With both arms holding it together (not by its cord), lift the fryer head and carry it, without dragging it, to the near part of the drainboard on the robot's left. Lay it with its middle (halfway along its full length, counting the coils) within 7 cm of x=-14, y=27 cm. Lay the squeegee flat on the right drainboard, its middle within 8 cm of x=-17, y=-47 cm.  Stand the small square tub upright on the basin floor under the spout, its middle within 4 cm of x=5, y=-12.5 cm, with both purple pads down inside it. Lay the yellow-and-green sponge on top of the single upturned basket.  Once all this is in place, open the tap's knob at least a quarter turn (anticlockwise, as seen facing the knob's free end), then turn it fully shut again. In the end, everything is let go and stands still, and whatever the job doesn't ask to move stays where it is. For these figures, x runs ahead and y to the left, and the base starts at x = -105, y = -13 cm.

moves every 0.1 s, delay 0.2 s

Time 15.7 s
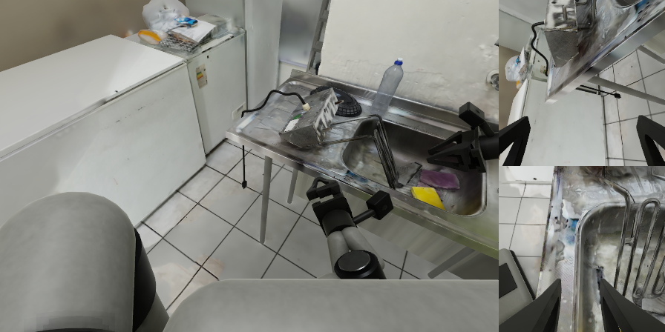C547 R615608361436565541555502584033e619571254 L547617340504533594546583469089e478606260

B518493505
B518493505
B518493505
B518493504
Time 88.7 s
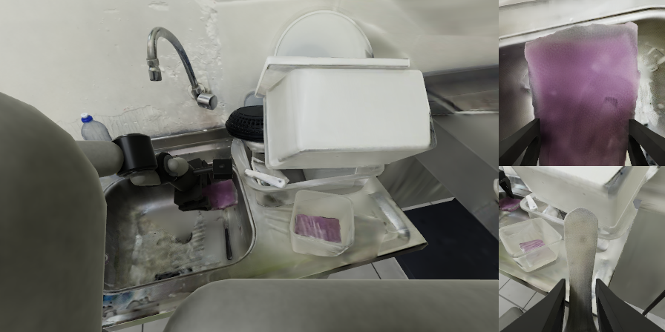C547 R605586303439532573577500564025e577597203 L477626340535592520510518402066e418532272

L541473468507506500490e498493492
L542478469506505501490
L545480471505506501490
L548481483506507501490
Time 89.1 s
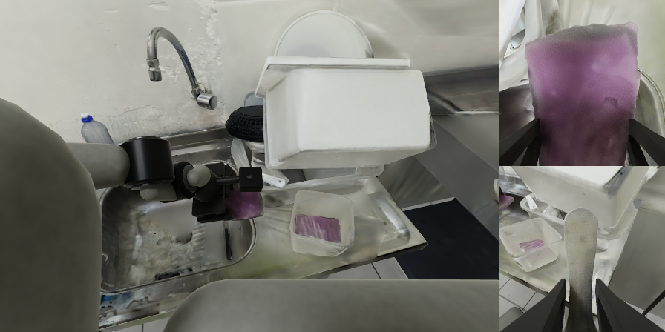C547 R605586303439532573577500564025e577597203 L493616325536590524503525403066e418528270

L549485489506508501490
L545492494504507502490e524507538
L544494497503506501490e529505539
L541495507504506503490
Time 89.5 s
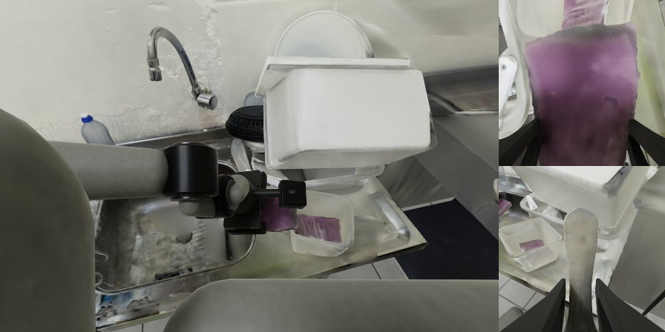C547 R605586303439532573577500564025e577597203 L512611318536589526494530405066e423532279

L541497509503506503490
L542499510503506502490
L541501509502505502490
L536502508501504503490
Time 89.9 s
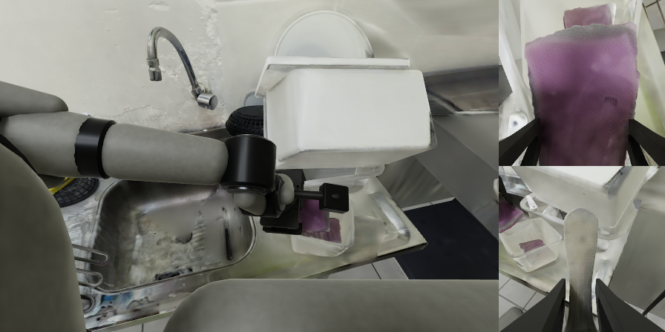C547 R605586303439532573577500564025e577597203 L527610321534590528485534407066e436536293

L533500506501504502490
L519499503
L507498502
L500498502
